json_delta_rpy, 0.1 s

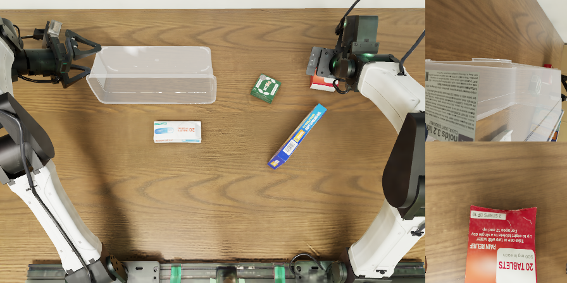R 516 -276 88, 57 -9 -81, -16 -99 0, 93. L 503 332 123, 38 -76 -52, 12 -52 85, 94. Camera 61 34 787, 33 0 -95, 0 -100 0

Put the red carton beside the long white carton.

{"right": {"position": {"x": 0.6, "y": -0.1, "z": -7.7}, "rotation": {"roll": 0.0, "pitch": 0.3, "yaw": -0.1}, "grip": 0.98}, "left": {"grip": 1.00}}
